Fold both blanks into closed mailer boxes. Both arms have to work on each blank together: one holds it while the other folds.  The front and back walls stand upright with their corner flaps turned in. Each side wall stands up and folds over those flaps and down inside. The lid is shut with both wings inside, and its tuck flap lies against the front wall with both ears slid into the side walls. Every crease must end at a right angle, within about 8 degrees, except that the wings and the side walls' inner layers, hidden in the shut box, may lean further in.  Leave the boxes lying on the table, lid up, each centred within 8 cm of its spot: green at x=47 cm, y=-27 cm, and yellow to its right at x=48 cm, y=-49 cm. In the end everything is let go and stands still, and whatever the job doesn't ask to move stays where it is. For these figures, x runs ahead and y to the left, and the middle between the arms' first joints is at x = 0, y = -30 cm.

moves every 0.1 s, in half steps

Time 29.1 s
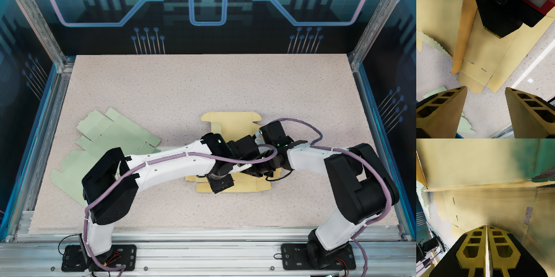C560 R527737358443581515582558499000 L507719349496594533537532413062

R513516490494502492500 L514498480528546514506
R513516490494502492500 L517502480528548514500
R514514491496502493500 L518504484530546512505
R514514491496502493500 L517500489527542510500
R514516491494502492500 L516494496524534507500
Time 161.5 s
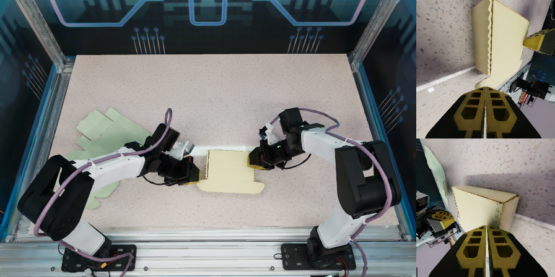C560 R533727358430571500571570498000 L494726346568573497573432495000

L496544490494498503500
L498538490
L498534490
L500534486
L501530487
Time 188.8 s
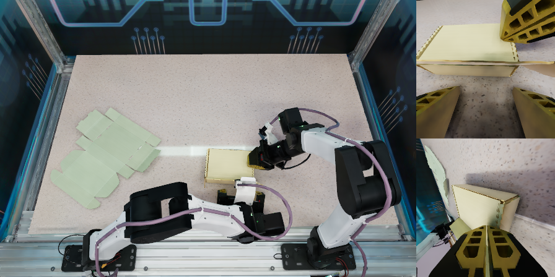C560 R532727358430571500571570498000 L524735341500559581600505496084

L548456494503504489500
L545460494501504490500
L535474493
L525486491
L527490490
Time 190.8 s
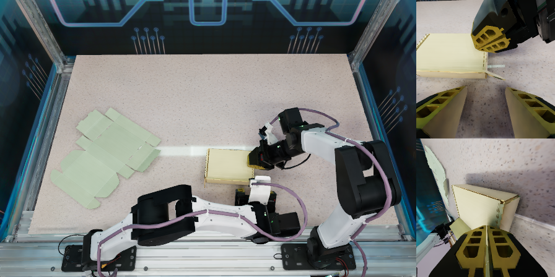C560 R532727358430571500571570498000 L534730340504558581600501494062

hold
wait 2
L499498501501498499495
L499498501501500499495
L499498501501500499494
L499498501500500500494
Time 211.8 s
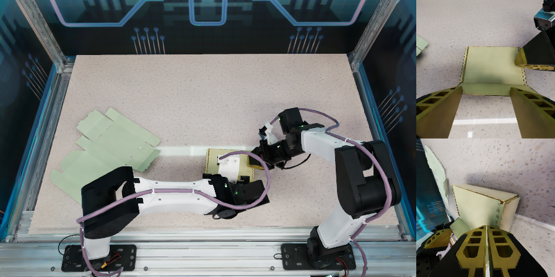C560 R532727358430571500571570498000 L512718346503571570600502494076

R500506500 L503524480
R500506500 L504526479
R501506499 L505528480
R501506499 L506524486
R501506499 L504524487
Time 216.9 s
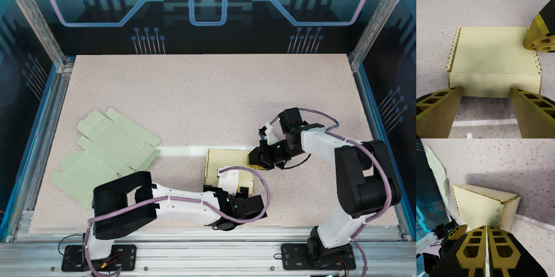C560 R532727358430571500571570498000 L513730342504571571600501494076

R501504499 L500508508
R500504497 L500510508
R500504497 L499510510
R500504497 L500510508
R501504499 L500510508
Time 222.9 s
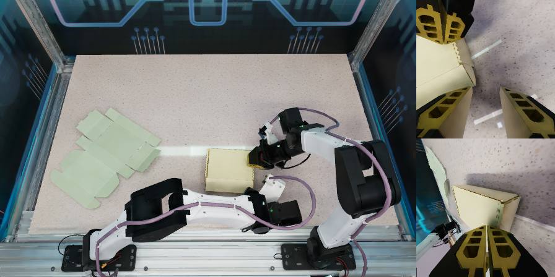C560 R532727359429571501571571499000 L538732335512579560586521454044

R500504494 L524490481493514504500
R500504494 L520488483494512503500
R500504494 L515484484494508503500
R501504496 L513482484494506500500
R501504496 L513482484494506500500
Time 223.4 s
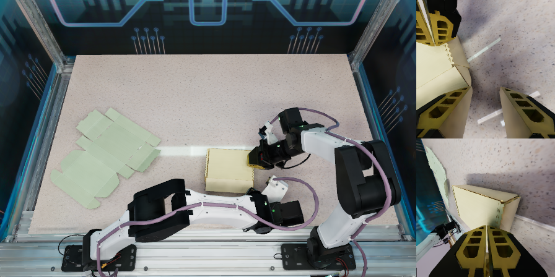C560 R532727359429571501571571499000 L540734335512580559583524450044

R501504496 L511482486496504499500
R500504494 L511480486
R501504496 L510482487
R501504496 L506486489
R501504496 L498494490
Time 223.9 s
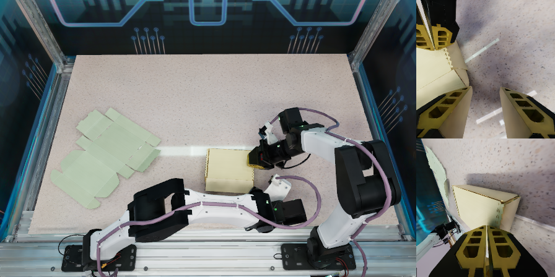C560 R532727359429571501571571499000 L541732334514581558583522449044

R500504494 L497496492
R500504494 L499496496
R500504494 L501494496
R501504496 L503494497
R501504496 L503494497
R501504496 L503494497
R500504494 L503494497
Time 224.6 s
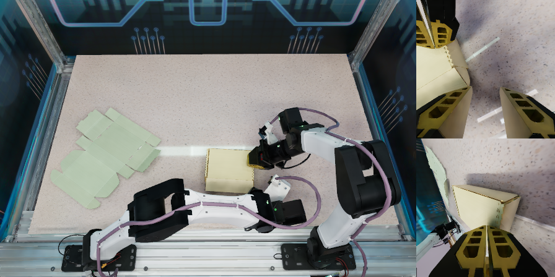C560 R532727359429571501571571499000 L541732334513581557583523448044

R500504494 L503494497
R501504496 L503494500
R501504496 L501494501
R501504496 L501494501
R500504494 L501496501
R500504497497506492500 L501496501
R499504499497510480500 L500496503
R499504499497510472500 L500496503
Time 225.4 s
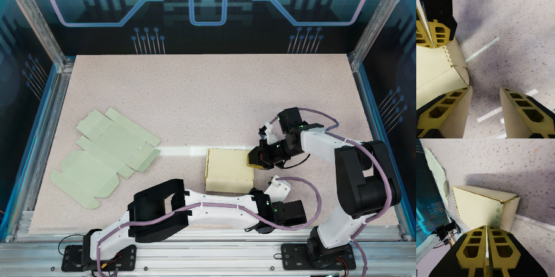C560 R532727359431573502572569497000 L541732334513581557582523448044

R501504499497508463500 L499496501
R503502500498506470500 L499496501
R506502497497506477500 L499496501
R507502496497504486500 L499496501
R507502496497504489500
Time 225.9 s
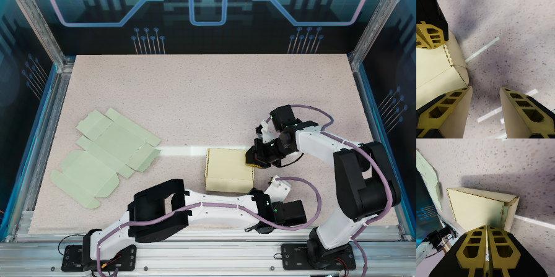C560 R531727359438579503579562496000 L541732334513581557582523448044

R507502496497504489500
R507502496497504489500
R507502496497504489500
R507502496497504489500
R507502496498502490500
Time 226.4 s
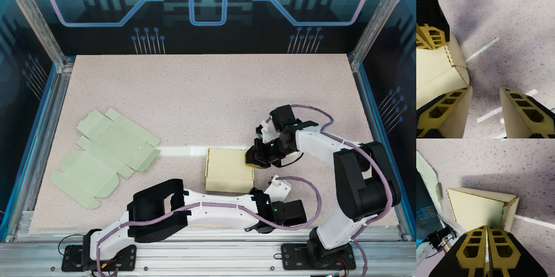C560 R531727359439579503579561496000 L541732334514581557583522448044

R507502496498502490500
R507502496498502490500
R507502496498502490500
R507502496498502490500
R507502496498502490500 L479480496503488494508
R506504497498502490500 L459458491506476486508
R506504497498502490500 L456456491507476487500
R504504496498502490500 L443464503510468484508
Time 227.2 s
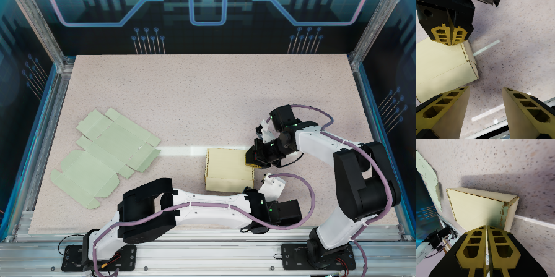C560 R531727359439579503579561496000 L537725332515580559588516456053

R503506497498502490500 L428484519513462484508
R503506497498502490500 L435504520511468491505
R503506497498502490500 L434504530511466489509
R500506497498502490500 L442498536514466483508
R500508497498502490500 L441498537513468484500
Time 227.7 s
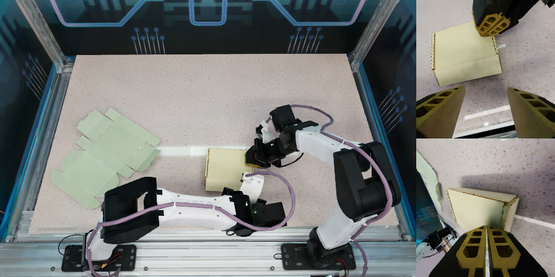C560 R531727359439579503579561496000 L523724334508577563596512473067

R500508497498502490500 L451498542513470481508
R500508497498502490500 L464502540513474481508
R500508497498502490500 L465506536513476484505
R500508497498502490500 L471506533513480487500
R501508496498502490500 L478504529511482489500
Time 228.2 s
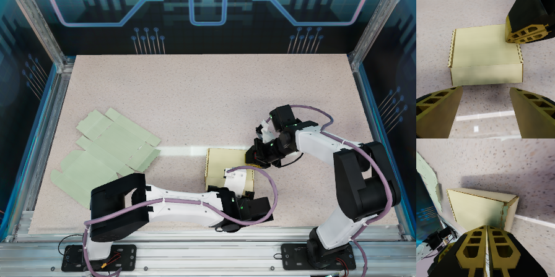C560 R531727359439579503579561495000 L515724338505574567599505487075

R501508496498500490500 L480504526510484490500
R501508496498500490500 L485502524510486493500
R501508496498500490500 L489508523508490494500
R501508499498500490500 L492514523508494497500
R500508497498500490500 L493520521507496499500
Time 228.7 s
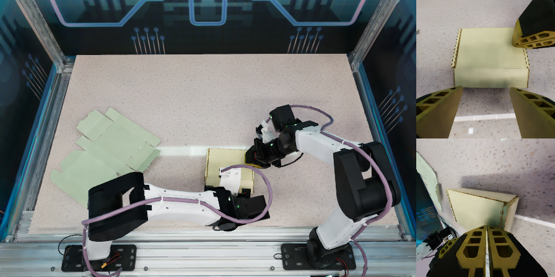C560 R531727359439579503579561495000 L514725339504573568600501492075

R500508497498500490500 L495516520507496499500
R500508497498500490500 L496512518507496501500
R500508497498500490500 L496510516507498501500
R500508497500500492500 L493510516506498503500
R500508497500502492500 L493510516506498503500
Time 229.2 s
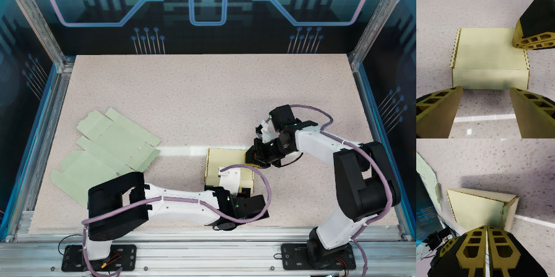C560 R531727359439579503579561495000 L514726340505573568600500493075

R500508497500502492500 L493512516507498504500
R501508496498500490500 L493510513506498503500
R501508496498500490500 L496510507
R501508496498500490500 L497510503
R501508496498500490500 L499510501
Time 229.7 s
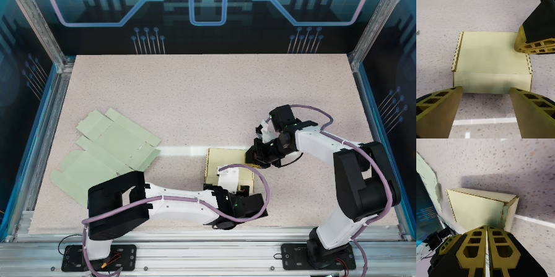C560 R531727359439579503579561495000 L513726342505571570600499494075

R501508496500500492500 L499510501
R500508497500500492500 L497510500
R500508497500500492500 L497510500
R501508496498500490500 L499506499
R501508496498502490500 L499504499
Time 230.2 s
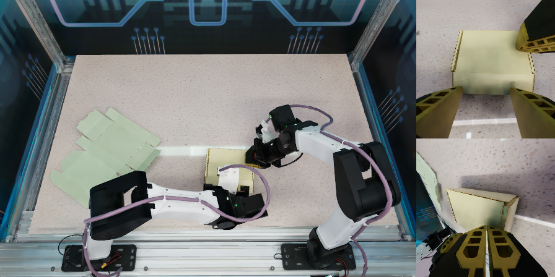C560 R531727359439579503579561495000 L513727342504571570600501494075

R501508496498500490500
R501508496500500492500
R501508496498500490500
R501508496498500490500 L500508500
R501508496498500490500 L500516500
R500506497500500492500 L500516500
R500508497500500492500 L500514503
R500508497500500492500 L504512504
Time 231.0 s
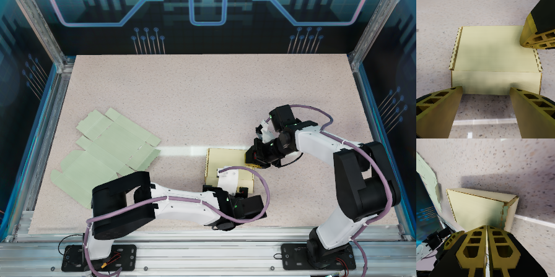C560 R531727359439579503579561495000 L512729342503571570600502494075

R501508496498502490500 L506510506
R501508496498502490500 L506512506
R501508496498500490500 L504512507
R501508496498500490500 L504510507
R501508496498500490500 L504508507
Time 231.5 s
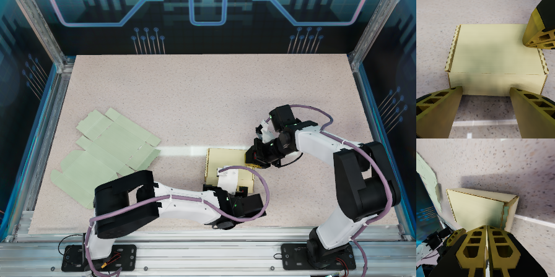C560 R531727359439579503579561495000 L512731343503571570600502494075

R500508497500500492500 L504506504
R501506499500500492500 L504504501
R500508497500500492500 L504504501
R501508496498500490500 L504502499
R501508496498500490500 L504502499
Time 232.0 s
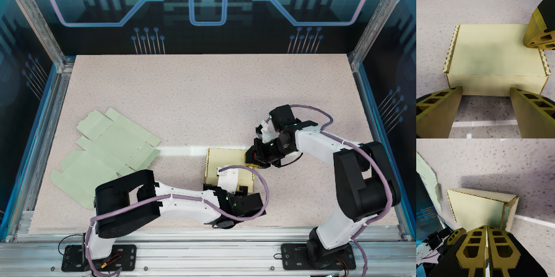C560 R531727359439579503579561495000 L513732344503571571600501494075

R501508496498500490500 L504502499
R500508497500500492500
R500508497500500492500
R500508497500500492500
R501508496498500490500
R501508496498500490500
R501508496498500490500
R501508496500500492500
R501508499500500492500
R501508499500500492500
R501508496498500490500
R501508496498500490500 L500502503
R501508496498500490500 L501506507
R501508499500500492500 L502508510
R501508499500500492500 L500510514
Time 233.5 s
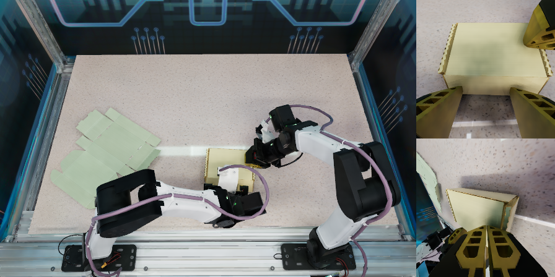C560 R531727359439579503579561495000 L513733345504571570600501494075

R500508497500500492500 L500508514
R501508496500500492500 L500506514
R501508496498500490500 L499504513
R501508496498500490500 L499504513
R501508496498500490500 L499502513
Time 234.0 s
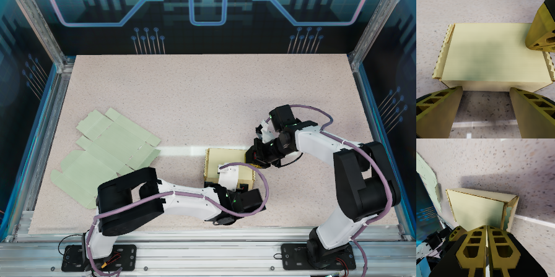C560 R531727359439579503579561495000 L513734346504571570600501493075

R501508496500500492500 L499502510
R501508496500500492500 L499500507
R501508496500500492500 L499500504
R501508496498500490500
R501508496498500490500
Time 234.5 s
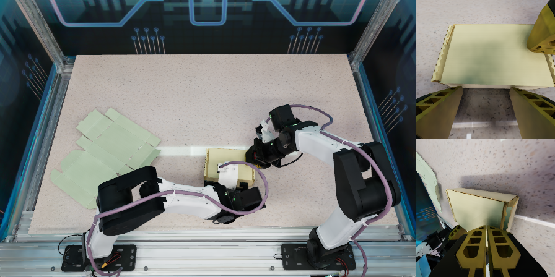C560 R531727359439579503579561495000 L513734347504571570600501494075

R501508496498500490500
R501508496500500492500
R500508497500500492500
R501508496500500492500
R501508496498500490500
R501508496498500490500
R501508496498500490500
R501508496500500492500
R501508499500502492500
R501508496500500492500 L499500501
R501508496498500490500 L499500504
R503508494498500490500 L500500506
R501508496498500490500 L500500506
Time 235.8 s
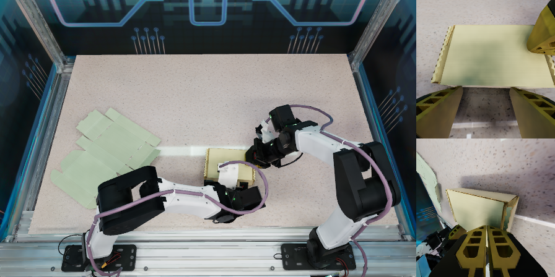C560 R531727359439579503579561495000 L513734348504571570600501494075

R501508496500500492500 L500500506
R503508497500500492500 L500500506
R501508496500500492500 L500500506
R501508496498500490500 L500500506
R501508496498500490500 L500500506
R501508496498500490500 L500500506
R501508496500500492500 L500500506
R503508497500502492500 L500498506
R501508496500502492500 L501498504
R501508496497500492500 L501498504
R503508494497500492500 L501498504
R503508494497500492500 L501498504
R501508496500500492500 L500498503
R501508496500500492500 L498490487
R501508496500500492500 L498482473
R501508496497500492500 L491454463500500489500
R503508494497502492500 L483426455500500477500
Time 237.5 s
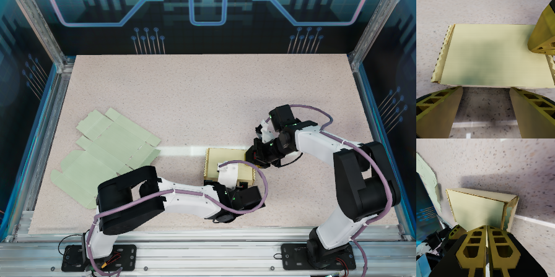C560 R531727359439580503579561495000 L512733347504572570600500494075

R501508496497500492500 L462414474500500466495
R501508496500500492500 L450410493498502459495
R501508496500500492500 L462434502497504463500
R501508496500500492500 L476466521495506465500
R501508496497500492500 L496488524495510468500
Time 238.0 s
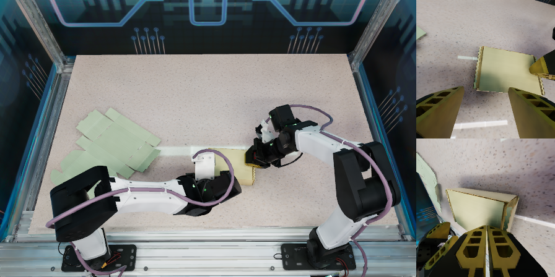C560 R531727359439580503579561495000 L501723351513569571598482500071

R503508494497500492500 L503498523495514470500
R501508496499500493500 L516488518498516470500
R501508496500500492500 L526476508501516470500
R501508496500500492500 L534472502503516472495
R501508496499500493500 L535476498500516475495
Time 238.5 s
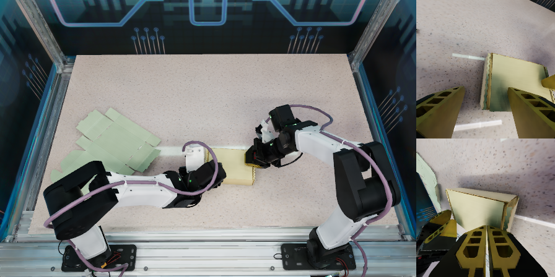C560 R531727359439580503579561495000 L497727358519569570596473500069

R501508496497500492500 L534480497500514477500
R503508494497500492500 L530486495500512480500
R501508496497500492500 L528492491500512483500
R501508496500500492500 L525494488500512486500
R501508496500500492500 L527500484497512489500
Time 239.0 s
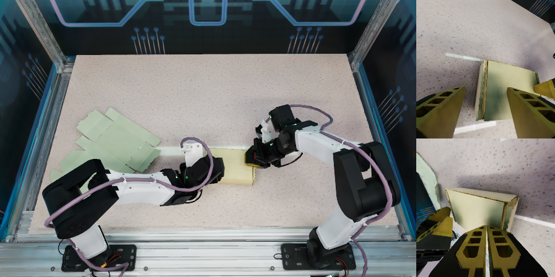C560 R531727359439580503579561495000 L499726361525566570594465499066

R501508496500500492500 L525504480497512492500
R501508496497502492500 L524504479497512494500
R503508494497502492500 L522500477499512493500
R501508496497500492500 L521496479499512493500
R501508496500500492500 L520496477497512494500
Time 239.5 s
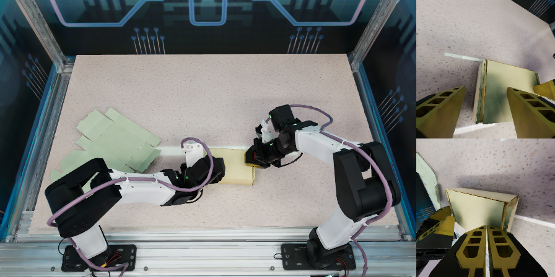C560 R531727359439580503579561495000 L500727362526566570593464499066

R501508496500500492500 L520496477497512494500
R501508496499500493500 L520496477497512494500
R503508494497500492500 L518496479499510496500
R503508494497500492500 L514492486499506496500
R501508496499500493500 L514490489501506496500
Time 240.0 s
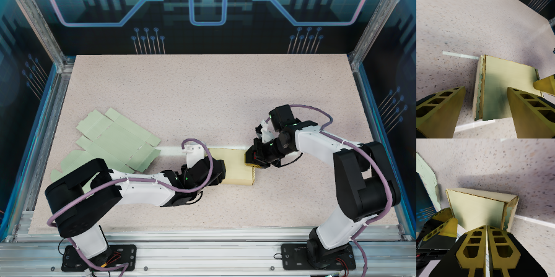C560 R531727359439580503579561495000 L501728360529567568593463496066

R501508496500500492500 L510488493
R501508496500500492500 L506488497
R501508496497500492500 L503488500
R503508494497500492500 L501490501
R501508496499500493500 L500496500
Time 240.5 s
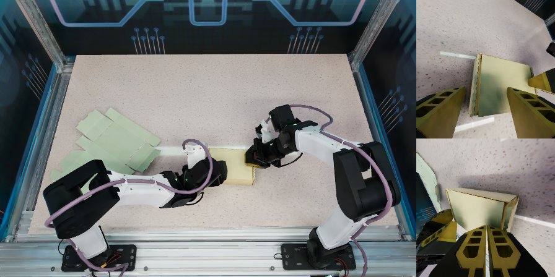C560 R531727359439580503579561495000 L502727359531566568592462495066

R501508496500500492500
R501508496500500492500
R501508496497502492500
R503508494497502492500 L506500500
R503508494497500492500 L511500500
R501508496499500493500 L511500500
R501508496500500492500 L513500504
R501508496499500493500 L513500507
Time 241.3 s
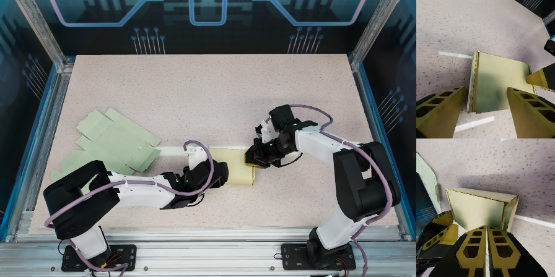C560 R531727359439580503579561495000 L503727358532566568592462493066

R501508496497502492500 L516500507
R501508496497500492500 L517500508
R501508496499500493500 L517500511
R501508496500500492500 L514504511499494501500
R501508496500500492500 L511506511500492503500
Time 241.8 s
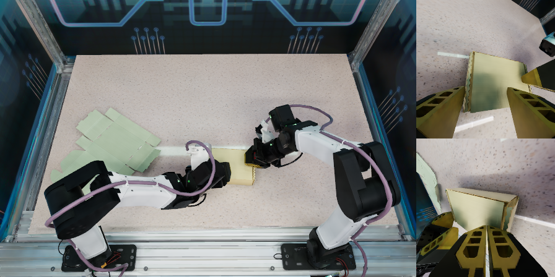C560 R531727359439580503579561495000 L505726358534565568592461492066

R501508496497500492500 L509506511500494503500
R503508494497502492500 L506506511499494504500
R501508496497500492500 L504506510497494503500
R501508496499500493500 L504508510497492503500
R501508496499500493500 L503506508499494501500
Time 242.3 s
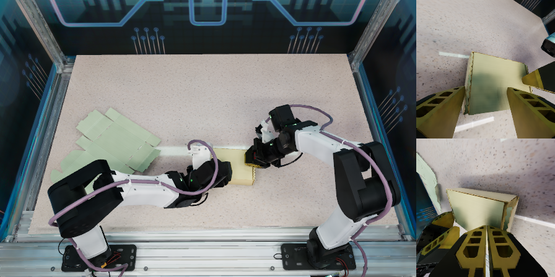C560 R531727360439580503579561495000 L505726358532566568592462493066

R501508496499500493500 L503504506
R501508496499500493500
R501508496499500493500
R501508496499500493500
R501508496497500492500
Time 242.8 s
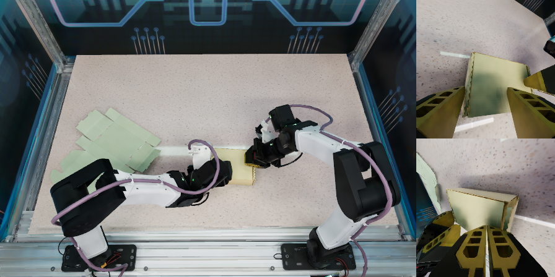C560 R531727360439580503579561495000 L505727359531566568593463495066

R503508494497500492500
R501508496499502493500
R501508496499500493500 L490496499
R501508496499500493500 L480492497
R503508494497500492500 L476478485500500506500
R503508494497500492500 L476466468500502511500
R501508496499500493500 L484462442502500524500
R501508496499500493500 L495464422503500534500
R501508496499500493500 L494476432503498534500
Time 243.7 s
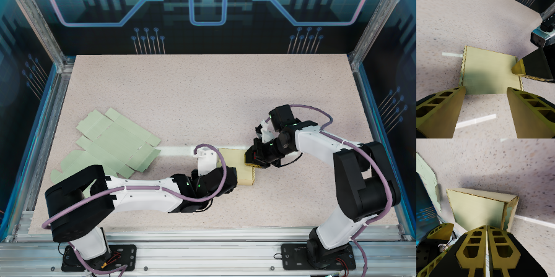C560 R531727360439580503579561495000 L510720350530568567594467491066

R501508496499500493500 L490506442505492541508
R501508496497502492500 L484536456503488548508
R501508496497500492500 L484548468506488548500
R501508496497500492500 L481552479505492544500
R501508496499500493500 L473544496506492540500
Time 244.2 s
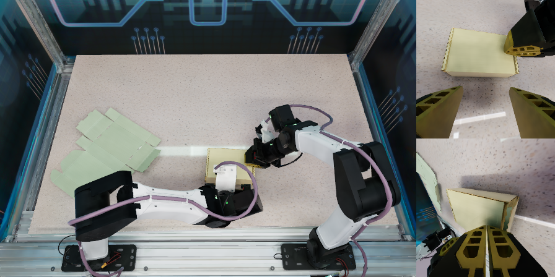C560 R531727360439580503579561495000 L516725341517572567598484491074

R501508496499500493500 L475538509507492535500
R501508496499500493500 L477532509506494531500
R501508496499500493500 L475528506506496528500
R501508496499502493500 L475522503506498525500
R501508496497502492500 L472518506506498523500
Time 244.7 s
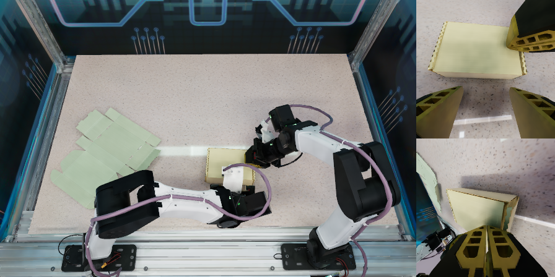C560 R531727360439580503579561495000 L519730343510572568599492493074

R503508494497500492500 L469518509506498520500
R503508494497500492500 L469518512507498518500
R501508496499500493500 L469518514506498517500
R501508496499500493500 L468514513506498517500
R501508496499500493500 L469510512504498516500
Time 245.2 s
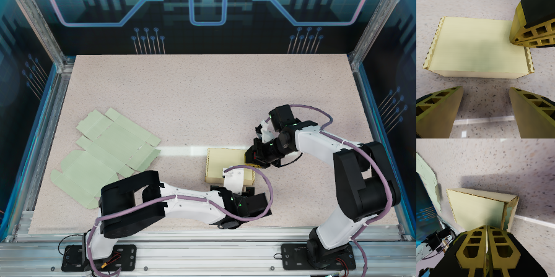C560 R531727360440580503579561495000 L518733343508573568600495493074

R501508496499500493500 L470506510506500514500
R501508496499500493500 L470506510506500514500
R501508496497502492500 L470506510506500514500
R503508494497500492500 L470506510506500514500
R503508494497500492500 L472506509506498514500
R501508496499500493500 L473508507503498511500
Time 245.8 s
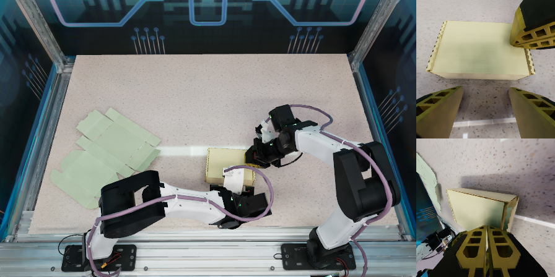C560 R531727360440580503579561495000 L518732344507571570600497493074

R501508496499500493500 L476510504502498510500
R501508496499502493500 L480510500500500508500
R501508496499500493500 L490506499
R503508494497500492500 L497502497
R503508494497500492500
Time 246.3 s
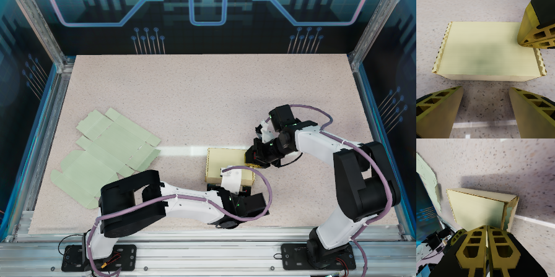C560 R531727360440580503579561495000 L515733344505571571600500493074

R501508496497500492500
R501484496499502493500 L500500503
R501460496499502493500 L500502508
R514436491499502496500 L502502513
R525412486500502503500 L503502517
R538404476502500510506 L504502518
R546400475509498514506 L507502518
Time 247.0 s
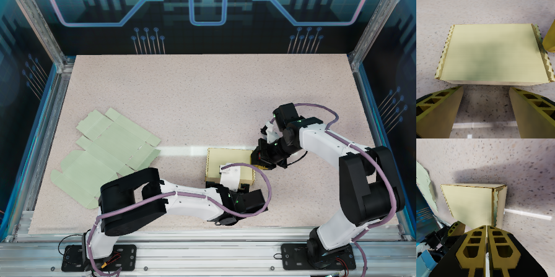C560 R535725356445583500583555490000 L514733346503571571600502494074

R548402474513496518508 L506502523497510497500
R544408467512494520506 L505500527499520496500
R546418459512492523507 L507500530497528494500
R552430453509490523505 L519488530497530489500
R538440456509490523500 L527482521494528486500
